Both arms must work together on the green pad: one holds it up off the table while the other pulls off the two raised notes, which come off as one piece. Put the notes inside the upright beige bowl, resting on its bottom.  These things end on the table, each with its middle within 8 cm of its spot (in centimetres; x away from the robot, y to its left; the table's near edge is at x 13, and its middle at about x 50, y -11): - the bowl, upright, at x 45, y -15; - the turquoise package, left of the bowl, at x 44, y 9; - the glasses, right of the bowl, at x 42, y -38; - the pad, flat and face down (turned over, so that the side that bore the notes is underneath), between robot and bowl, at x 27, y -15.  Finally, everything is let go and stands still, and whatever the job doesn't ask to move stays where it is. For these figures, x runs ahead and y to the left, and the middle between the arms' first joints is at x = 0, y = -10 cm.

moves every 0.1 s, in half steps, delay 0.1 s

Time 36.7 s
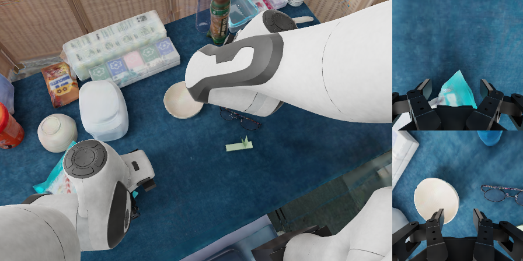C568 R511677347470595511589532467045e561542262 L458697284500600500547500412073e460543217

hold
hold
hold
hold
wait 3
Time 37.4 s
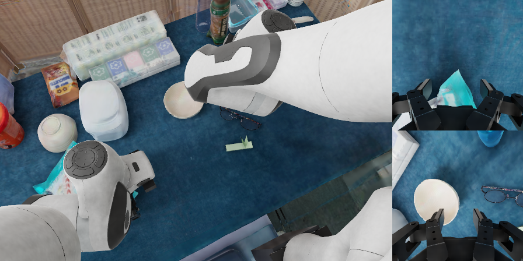C568 R511678347470595511589532467045e561542262 L458697284500600500547500412073e460543217

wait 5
L500482500
L500466500
L500434500
L498408495
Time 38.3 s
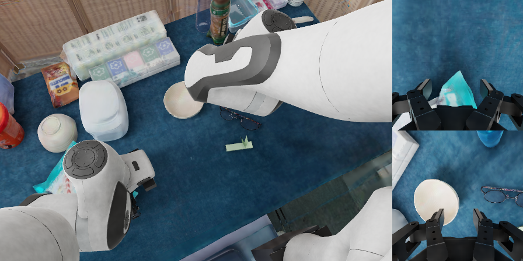C568 R511678348470595511589532467045e561542262 L458696285500600501547501412073e460543214

L485386490
L471374486
L440374478498502499505
L416378471497504501505
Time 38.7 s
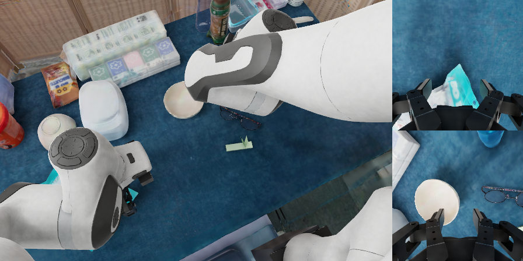C568 R511677348470595512589532467045e561542262 L457682285500600500547500412073e456540200

L405390468497506501506
R502502496 L402398468499508502500
L412410471499508502500
L420418473497508501500
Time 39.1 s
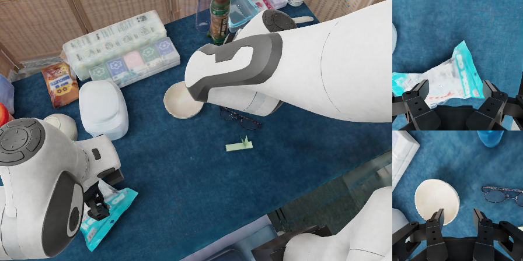C568 R511677347470595511589532467045e561542262 L444665281500600501546501411080e453540181

L430430475497508501500
L435438478497508501500
L442448481495508502500
L449454482495508502500
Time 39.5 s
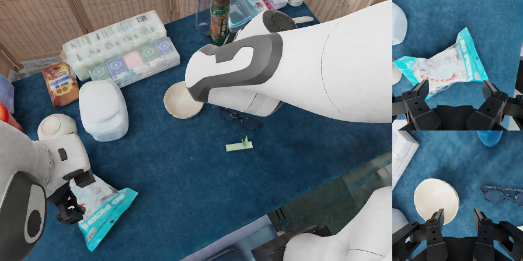C568 R512677347470595511589532467045e561542262 L436657279501600502545501411080e452542172

L459464485495508502505
L464470487495508502505
L472478489495506502500
L477484489495506502500
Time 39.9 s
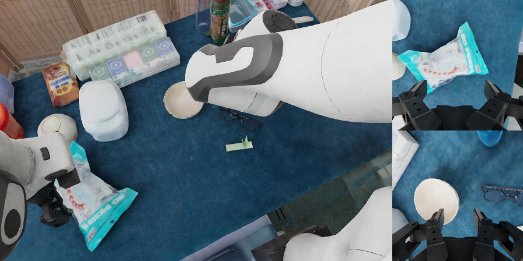C568 R511677347470595511589532467045e561542262 L433653278501600502544501410085e452543169

L480488490495504502500
L481490489495504502500
L481490489495504502500
L480490490495504502500
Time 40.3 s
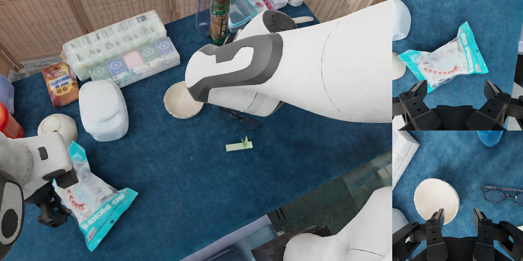C568 R511677347470595511589532467045e561542262 L432653278501600502544501410085e452543169

L484490492
L488492497
L495496497
hold
